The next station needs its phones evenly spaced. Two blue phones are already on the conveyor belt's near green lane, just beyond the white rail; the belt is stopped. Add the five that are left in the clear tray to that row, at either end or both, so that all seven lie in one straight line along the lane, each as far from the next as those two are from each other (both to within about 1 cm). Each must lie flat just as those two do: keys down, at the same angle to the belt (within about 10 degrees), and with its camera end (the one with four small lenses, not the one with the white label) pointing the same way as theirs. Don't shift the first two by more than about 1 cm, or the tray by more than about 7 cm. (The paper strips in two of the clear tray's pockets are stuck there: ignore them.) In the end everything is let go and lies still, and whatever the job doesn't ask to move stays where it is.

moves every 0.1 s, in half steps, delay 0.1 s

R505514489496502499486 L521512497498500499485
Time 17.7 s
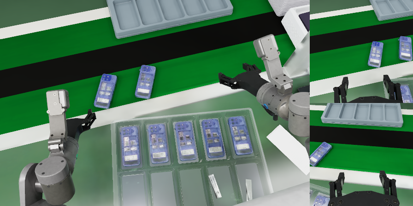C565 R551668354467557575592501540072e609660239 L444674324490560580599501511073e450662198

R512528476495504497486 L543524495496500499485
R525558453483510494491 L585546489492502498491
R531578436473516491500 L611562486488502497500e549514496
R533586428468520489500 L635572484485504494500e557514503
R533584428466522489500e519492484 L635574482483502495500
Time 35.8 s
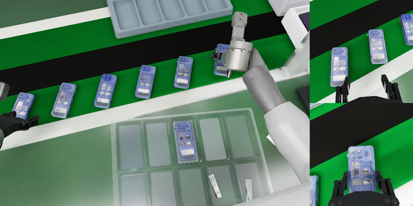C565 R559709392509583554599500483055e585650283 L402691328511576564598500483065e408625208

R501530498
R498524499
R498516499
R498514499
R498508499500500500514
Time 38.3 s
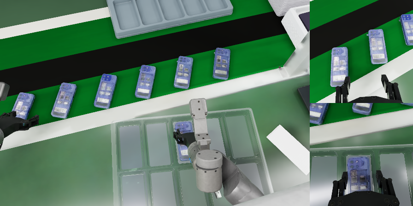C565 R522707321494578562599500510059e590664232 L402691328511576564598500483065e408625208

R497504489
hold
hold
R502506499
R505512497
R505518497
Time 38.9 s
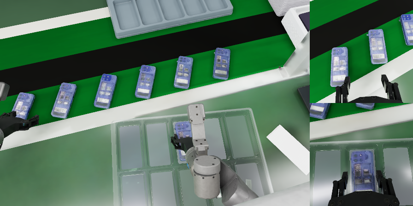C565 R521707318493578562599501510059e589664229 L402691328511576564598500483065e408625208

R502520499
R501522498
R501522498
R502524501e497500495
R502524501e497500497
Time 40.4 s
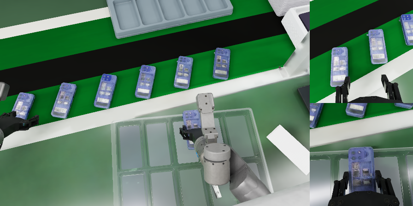C565 R529705327494579561600500509055e591664233 L402691328511576564598500483065e408625208

R599496613502512499490
R597496612502512499490
R595496610501512498490
R597494612500514500490
R597494612502514501490
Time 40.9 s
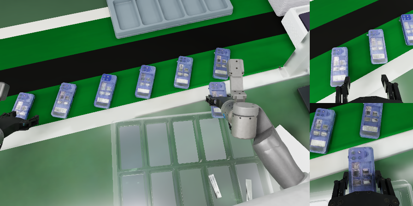C565 R552705353500579561600500500055e596663247 L402691328511576564598500483065e408625208

R597494610502514499490
R595494610501514498490
R595494610500514500490
R595494610502512501490
R596494608502512501490
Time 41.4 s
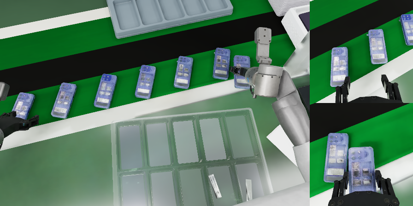C565 R575705380506579561599500489055e601657265 L402691328511576564598500483065e408625208

R585502595501510498490
R571506583501506498490
R547514556
R534516536
R512512516
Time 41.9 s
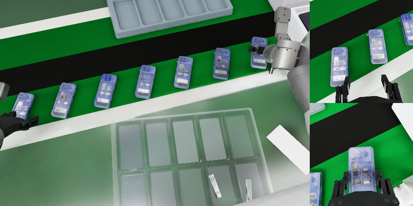C565 R592708400510578561599500484054e603648281 L402691328511576564598500483065e408625208

R507502506
hold
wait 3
R501516502
R501534502
R501534498
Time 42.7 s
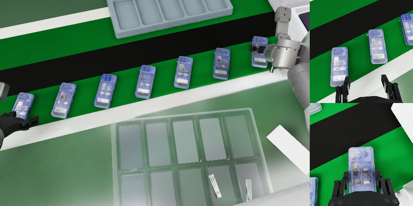C565 R594711402510578562599500483054e603646283 L402691328511576564598500483065e408625208

R496524499
R498508501500500500514
R496502499499500502511
R496500499499500502508
R498500499
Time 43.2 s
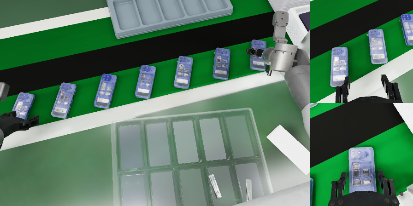C565 R594714402510578562599500483064e602646284 L402691328511576564598500483065e408625208

R499476498
R497450495
R489426472
R478418443
R467432421
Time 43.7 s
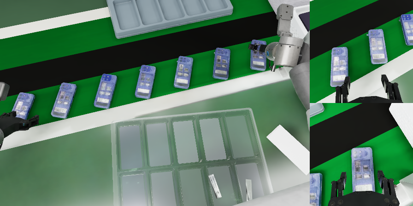C565 R593705399511579561599500483064e604647281 L402691328511576564598500483065e408625208

R461448411
R467470427
R478478451
R490490475e510504484
R494500490e516496496
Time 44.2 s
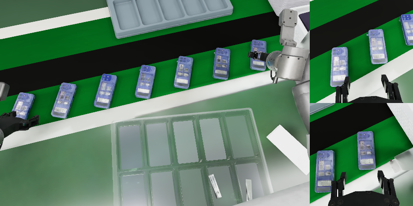C565 R586692382510578561599501483064e603656267 L402691328511576564598500483065e408625208

R503502497
R499504498
R499504498
hold
hold
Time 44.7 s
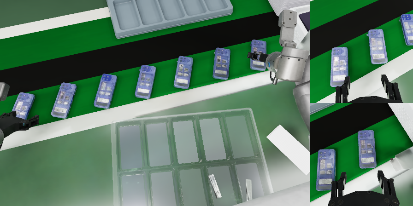C565 R585692381510578561599501483064e604656267 L402691328511576564598500483065e408625208

hold
hold
hold
hold
hold
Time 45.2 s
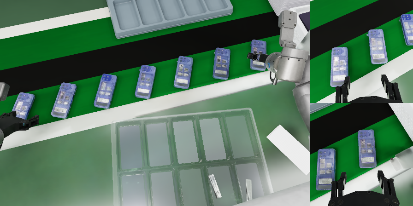C565 R585692381510578561599501483064e604656267 L402691328511576564598500483065e408625208

hold
hold
hold
hold
hold
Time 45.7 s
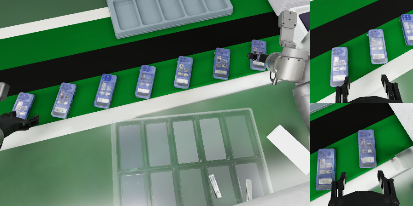C565 R585692381510578561599501483064e604656267 L402691328511576564598500483065e408625208

done
